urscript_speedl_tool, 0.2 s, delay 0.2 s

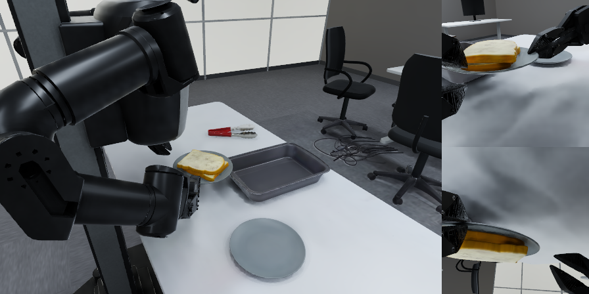R -73 526 703, 15 41 90, 6 -91 40, 3. L -191 505 871, 80 41 -43, -36 91 20, 19. Camera 624, 0 49 87, 100 0 0

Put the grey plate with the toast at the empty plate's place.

speedl(in_tool([-0.126, -0.100, -0.187, 0.01, -0.32, 0.13]), a=5) # right
rq_move(255) # right
speedl(in_tool([0.000, -0.001, 0.002, 0.00, 0.00, 0.00]), a=5) # left
rq_move(193) # left
